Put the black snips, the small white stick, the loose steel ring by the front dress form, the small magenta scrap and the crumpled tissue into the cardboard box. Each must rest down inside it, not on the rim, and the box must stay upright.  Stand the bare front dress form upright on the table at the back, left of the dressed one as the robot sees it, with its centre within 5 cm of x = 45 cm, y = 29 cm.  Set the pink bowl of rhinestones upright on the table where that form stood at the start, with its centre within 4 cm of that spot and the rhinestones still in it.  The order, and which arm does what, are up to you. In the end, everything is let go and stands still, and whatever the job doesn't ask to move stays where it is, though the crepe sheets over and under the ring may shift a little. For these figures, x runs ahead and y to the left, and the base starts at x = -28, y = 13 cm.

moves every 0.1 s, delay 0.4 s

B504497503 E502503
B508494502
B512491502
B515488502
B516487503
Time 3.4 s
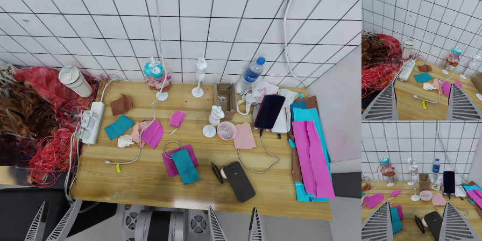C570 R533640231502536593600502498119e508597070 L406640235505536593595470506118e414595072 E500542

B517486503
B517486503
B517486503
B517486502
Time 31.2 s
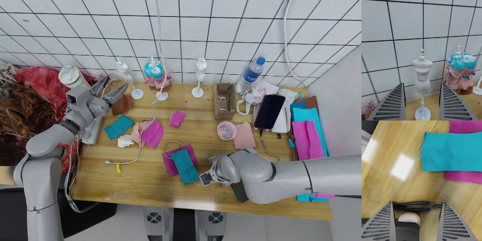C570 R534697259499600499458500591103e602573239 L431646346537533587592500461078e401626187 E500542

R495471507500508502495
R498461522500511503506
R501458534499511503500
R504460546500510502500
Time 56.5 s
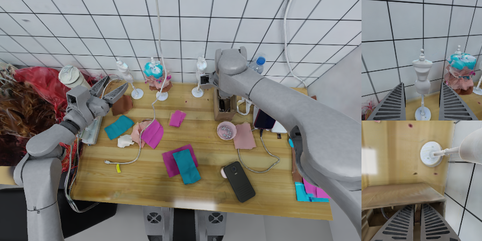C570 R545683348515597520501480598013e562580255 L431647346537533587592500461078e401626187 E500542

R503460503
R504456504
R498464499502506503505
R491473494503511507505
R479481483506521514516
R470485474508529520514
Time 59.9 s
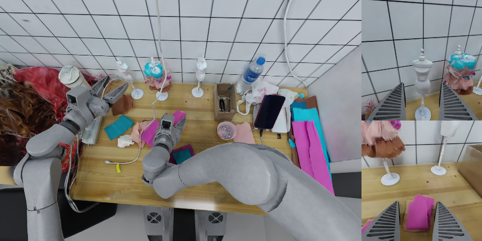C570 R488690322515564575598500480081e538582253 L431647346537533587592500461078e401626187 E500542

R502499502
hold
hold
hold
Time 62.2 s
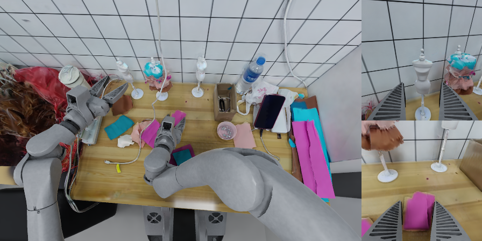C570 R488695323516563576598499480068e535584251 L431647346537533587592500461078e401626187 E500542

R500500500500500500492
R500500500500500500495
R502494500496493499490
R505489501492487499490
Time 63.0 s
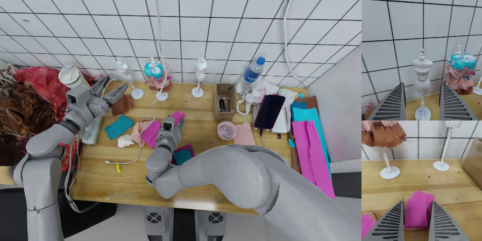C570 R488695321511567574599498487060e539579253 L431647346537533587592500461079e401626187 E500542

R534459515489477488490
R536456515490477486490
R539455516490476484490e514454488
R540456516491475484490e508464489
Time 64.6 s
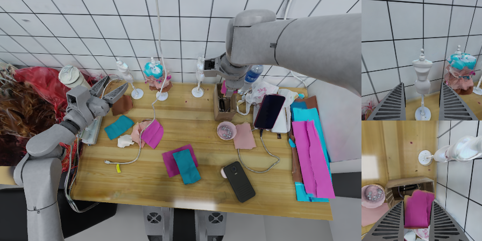C570 R546653340515597521503479598060e560530254 L431647346537533587592500461079e401626187 E500542

R501501498
R501501498
hold
hold
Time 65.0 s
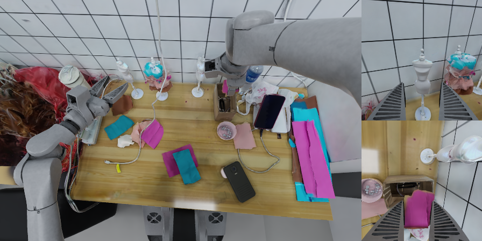C570 R546654341515597521500479598060e561532255 L431647346537533587592500461079e401626187 E500542

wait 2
R501512498
R501525497
R501534497
R500536498e506531507
R500537499e506534506
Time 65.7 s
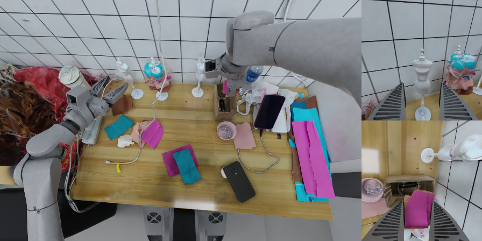C570 R546655340515597520500479598060e561533255 L431647346537533587592500461079e401626187 E500542

R504538499
R502531500
R499523500
R498512501500499500514
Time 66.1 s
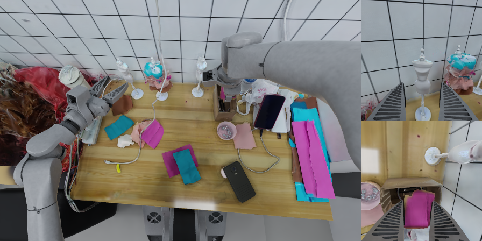C570 R546667340515597520500480598060e562541257 L431647346537533587592500461079e401626187 E500542

R497504502500499500513
R498500502501499500509
R498500501
R498499502e503503500
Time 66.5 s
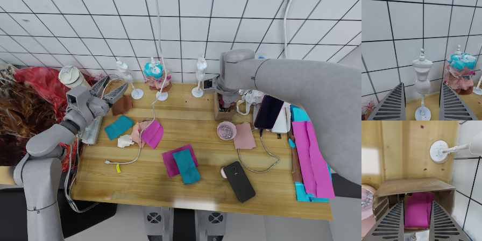C570 R547678339516597519502480598061e562550258 L431647346537533587592500461079e401626187 E500542

R499497504e502503500
R503501500
hold
hold
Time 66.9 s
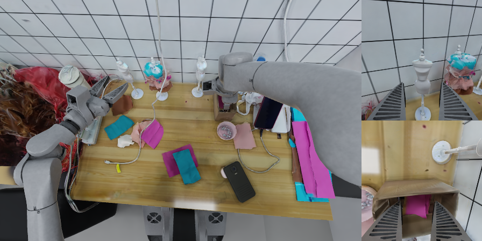C570 R546679339515597520500480598070e562551258 L431647346537533587592500461079e401626187 E500542

hold
hold
hold
hold
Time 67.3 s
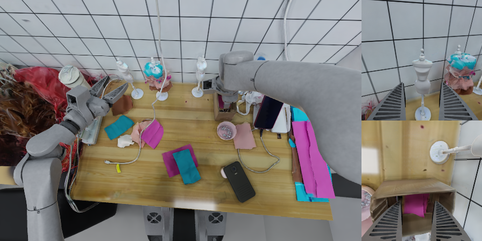C570 R547679340515597520501479598070e562551258 L431647346537533587592500461079e401626187 E500542

R500487500
R500474500
R500463503
R499460504
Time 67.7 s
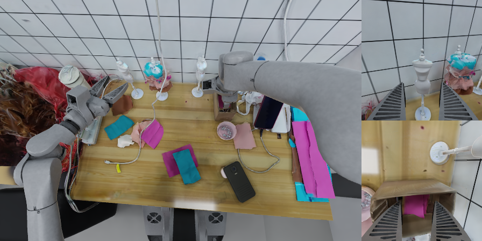C570 R547679340515597520501479598070e563550258 L431647346537533587592500461079e401626187 E500542

R496470492498491501506
R494480481496481502506
R492487464493472503512e532469485
R488489453492466503510e535472482
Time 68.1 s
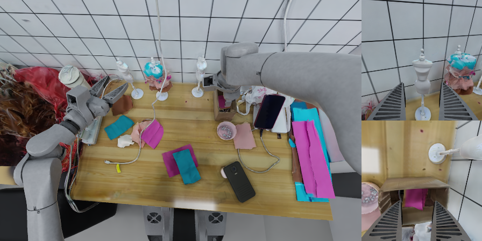C570 R547670339516597520500480598070e564544257 L431647346537533587592500461079e401626187 E500542

R486495446490464503513
R488498445490464501510
R495509453491467500517
R500518461492470500513e516510497
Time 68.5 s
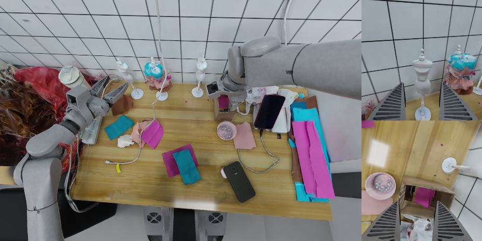C570 R544664328509598516469487594081e571533253 L431647346537533587592500461079e401626187 E500542

R508533476493478501518e519529503
R515547486494487503513
R514543493496492502511
R510535494496495501507
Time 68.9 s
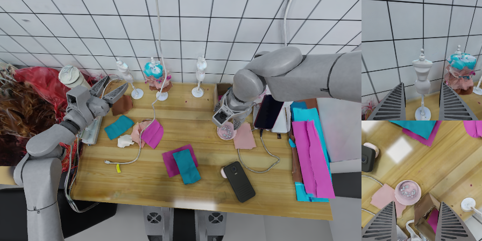C570 R541667309503600506427498568099e579528249 L431647346537533587592500461079e401626187 E500542

R504519497498498501500e505521502
R502507496e506510499
R502501498
hold
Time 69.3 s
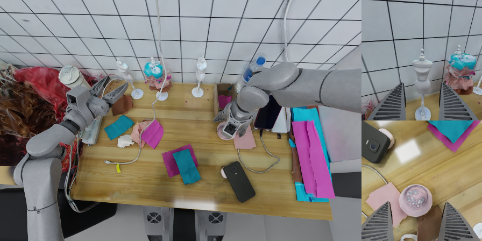C570 R546682305500600501415500553116e584540251 L431647346537533587592500461079e401626187 E500542

hold
hold
hold
hold
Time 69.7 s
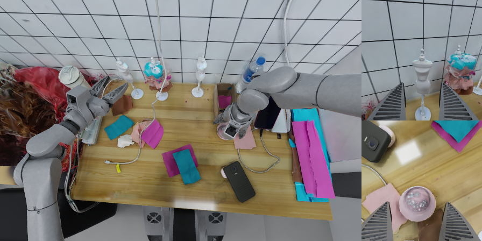C570 R546685304499600500414500552118e585544251 L431647346537533587592500461079e401626187 E500542

R501511501
R502521501
R500521499
R499517499
R498509500500500500495
R498504499500500500495e502508499
R499501501500500500490e503506499
R502502498499500500490
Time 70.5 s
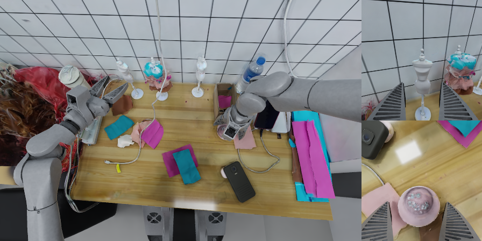C570 R548691305500600499414500552118e584549252 L431647346537533587592500461079e401626187 E500542

R500500499500500500490
R499500499500500500490
R500499501500500500490
R501499502500500500490
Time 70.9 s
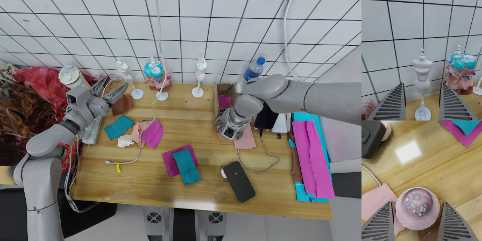C570 R547693305500600499414500552107e585551252 L431647346537533587592500461079e401626187 E500542

R500499500500500500495
R500500499500500500495
R500500500500500500495
R500499502500500500505
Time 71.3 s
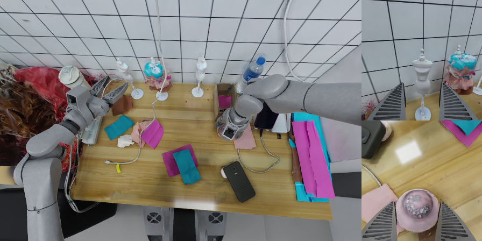C570 R547693305500600499414500552096e585551252 L431647346537533587592500461079e401626187 E500542

R500499501
hold
hold
hold
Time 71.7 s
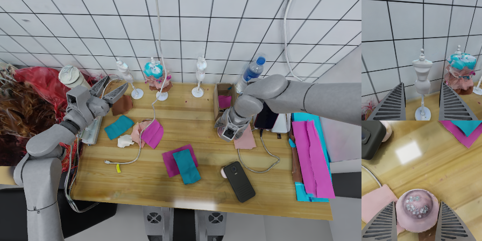C570 R547693304500600499414500551096e585551252 L431647346537533587592500461079e401626187 E500542

hold
R489493495
R479486491
R467486497
R460490502
R466498510
R476504516
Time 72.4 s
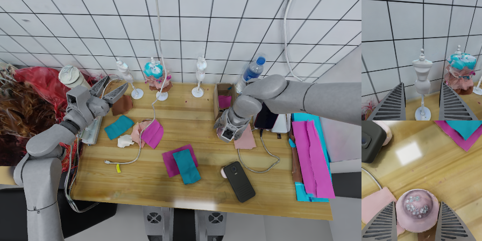C570 R544692302500600498414501551096e584550252 L431647346537533587592500461079e401626187 E500542

R488512509
R495516500e497518502
R499514497e501514500
R503511498
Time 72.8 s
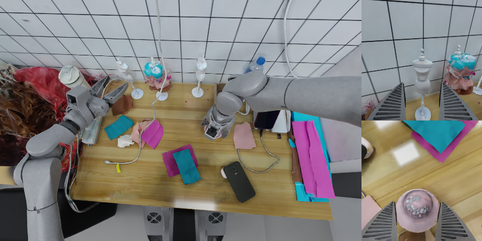C570 R530688305500600500414500551096e577550255 L431647346537533587592500461079e401626187 E500542

R502506500500501499519
R501504500500501499519
R501503500500500500512
R501502500
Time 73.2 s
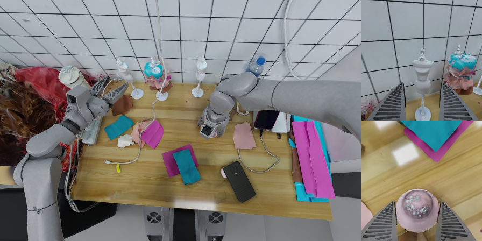C570 R527692306499600499414500551096e575555256 L431647346537533587592500461079e401626187 E500542

hold
hold
hold
hold
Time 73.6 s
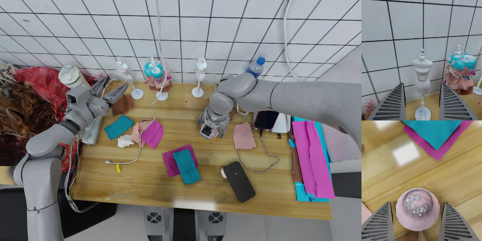C570 R528693306500600499414501551113e575556256 L431647346537533587592500461079e401626187 E500542

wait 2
R500487500 L501503493495504504500
R500473500 L502507486489507509500
R504469498501506501500 L502516476482512517500
R508472496502512502500 L501524469477516523500
R522479489505526504500 L493526468477515529500
R531484482506537506500 L489524470479514531500
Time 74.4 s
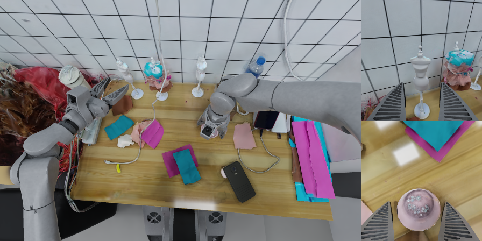C570 R528691306500600498414501551113e576554255 L432649344539539583590501457079e397622189 E500542

R540484477504541506500e556488464 L489518474483512529500
R542483476502542506500e557499458 L486510481487510527500
R542482473497541509500 L490502491492507519500
R541480472494538512500 L492492500497504513500
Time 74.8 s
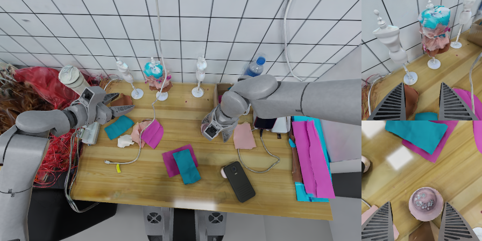C570 R533683300495600502431495572113e586545250 L437664327536576554575510435079e385604204 E500542

R538479476494535515500 L496499496496504512496
R535478479495532516500 L497503492494503513500e509424539
R527480484498524512500 L493496496495503516500e523416548
R518481491501518509500e518532441 L489496492493506521500e540417554
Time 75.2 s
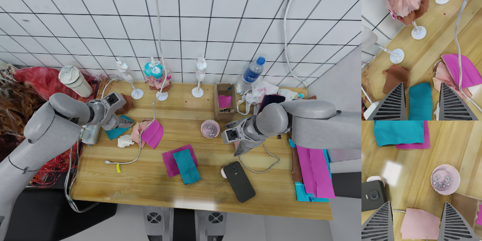C570 R550678288487599505482493598113e607544233 L434673316515594532559518422079e384585223 E500542

R507486499502509505500e508524466 L485496485487511527500e567420561
R498492504501503502500 L484495482483516531500e592433561
R499497502 L484493483481520532500e611448552
L489492485480522530500e619468535
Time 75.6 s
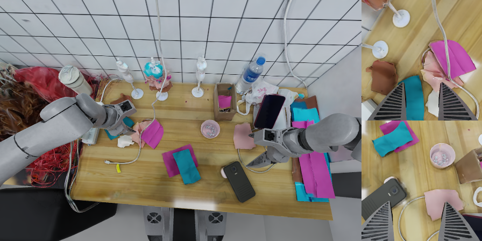C570 R565672277472596506522500597113e622550208 L436682307503598519550515415075e390568235 E500542

R500501498e500504497 L501495499488518520495e593489517
Re500504497 L509502503494513512495
R500502496 L506504500497506506500
R501500499 L506502502500503502500
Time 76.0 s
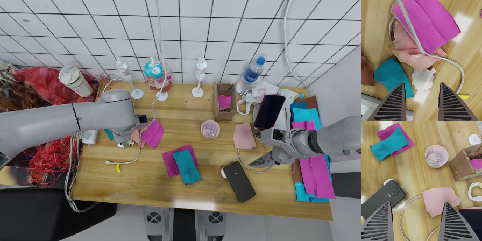C570 R565669278470595509527499596113e624554201 L427686292468594493528503404075e418550254 E500542

L502501501
R501499502
R500499501
hold
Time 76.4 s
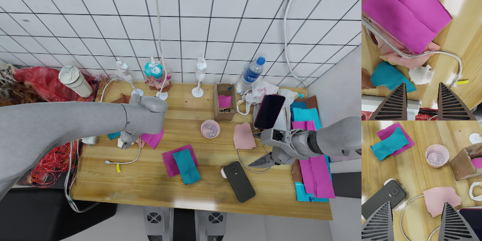C570 R565670277470595508527500596113e624555201 L428686292452587491514497401071e442549258 E500542

hold
hold
hold
L500505501
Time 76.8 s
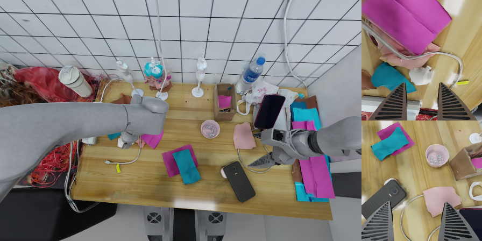C570 R565670277470595509527500596113e624555201 L428686292451587491513498401071e443549258 E500542

L500509503
L500512502
L500513500
L500512499e510504499
L500509500e511501499
L504506502
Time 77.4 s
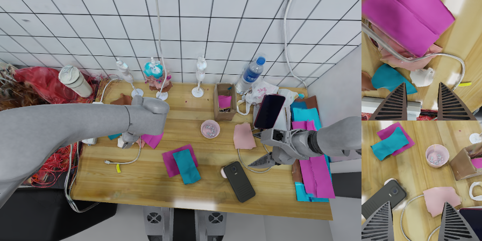C570 R565670277470595509527500596113e624556201 L428688293451587492513498401071e444551258 E500542

L502505501
L501507498
L501508498
L501506498e509499499
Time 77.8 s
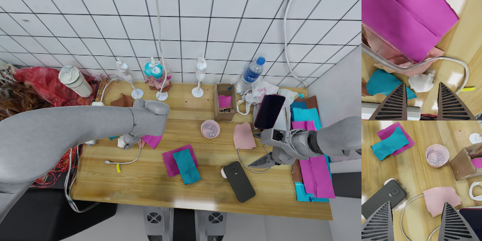C570 R565670277470595509527500596113e624556201 L428692293451587492513498401071e447554258 E500542

L501503499499499499495e510497499
L504499503500500499495
L503500501500500499493
L501500499500499499493
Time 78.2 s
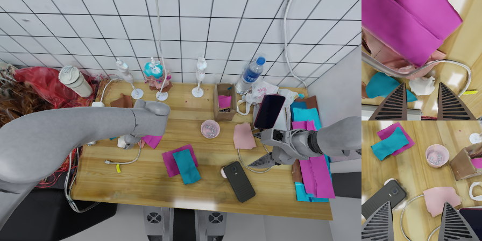C570 R565670277470595509527500596113e624556201 L428695292451587492513498401071e448555258 E500542

L501500499500499499493
L501500500500500499493
L501500499500500500493
L501500499500500500493
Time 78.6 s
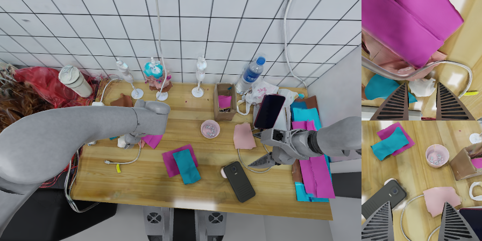C570 R565670277470595509527500596113e624556201 L428695293451587492513498401062e450555258 E500542

L500500500500500500493
L500500500500500500493
L500500500500500500493
L500500500500500500495
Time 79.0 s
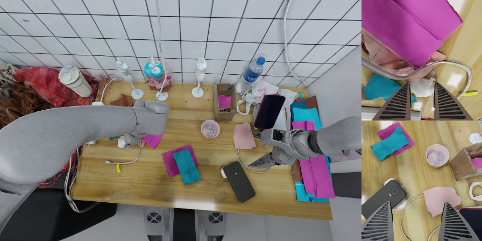C570 R565670277470595509527500596113e624556201 L428695293452587492513498401052e449554258 E500542

L494495494500500500495
L488489488500500500507
L487481490
L491477495
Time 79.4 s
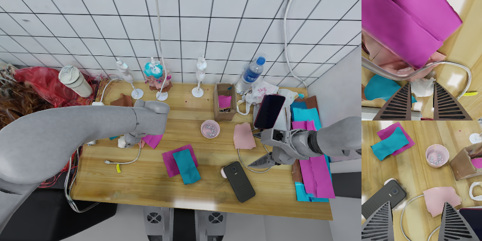C570 R565670277470595509527500596113e624556201 L428695293452587492513498401050e449554258 E500542

L496485500e502483498
L498494501e506492499
L502498504
L501499502
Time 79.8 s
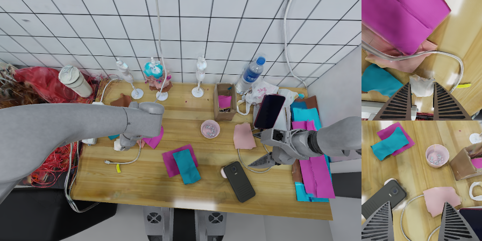C570 R565670277470595509527500596113e624556201 L425690289452587491513497401050e444549258 E500542

hold
hold
hold
hold
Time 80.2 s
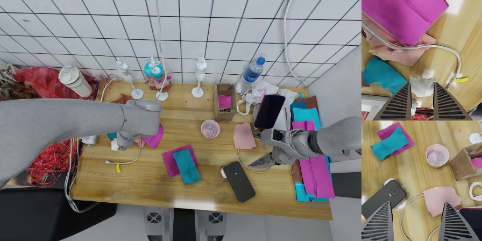C570 R565670277470595509527500596113e624556201 L424688289451587491514498401050e444545257 E500542

hold
L509489502501500496500
L519478504503500492500
L533470509505499489500
L542468512506498488500e490466491
L545470514506498489500e498471492
L551472518507500490500
L552475517506500490500
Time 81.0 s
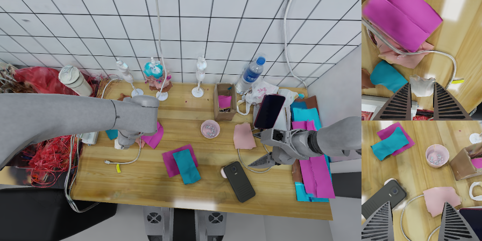C570 R565670277470595509527500596113e624556201 L431682290459591494513499401050e441539256 E500542

L549478515505499491500
L549480517506499491500
L550481517506499490500
L550484518505500489500e508492497
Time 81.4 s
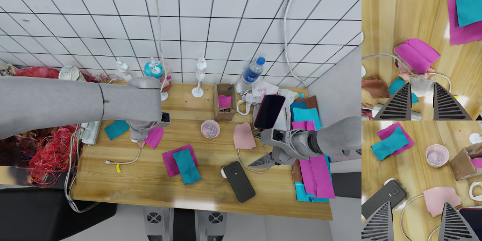C570 R565670277470595509527500596113e624556201 L453671295475597502514505401050e439528253 E500542

L551487520504501489500e510494498
L555486525505502488500
L555488524505502487500
L553492524504503486500
